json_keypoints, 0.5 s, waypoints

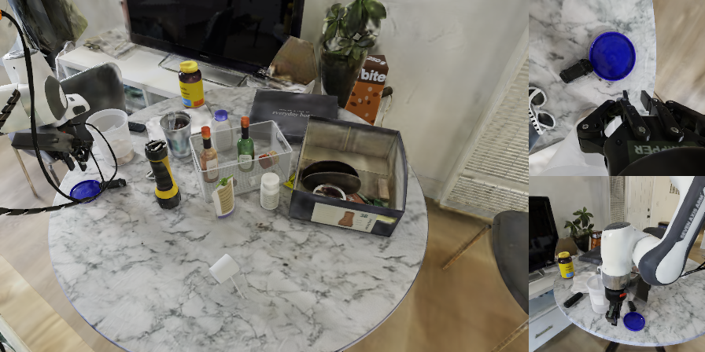R 416 398 39, 1 0 -100, -56 83 -1, 31. Camera 133 -467 742, 58 41 -70, 60 -80 2
{"arm": {"points": [414.7, 397.4, 159.5, 430.4, 376.7, 39.6, 402.2, 418.7, 39.3]}}

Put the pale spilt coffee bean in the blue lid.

{"arm": {"points": [425.6, 433.5, 175.2, 436.8, 407.0, 56.0, 438.0, 457.8, 55.7]}}
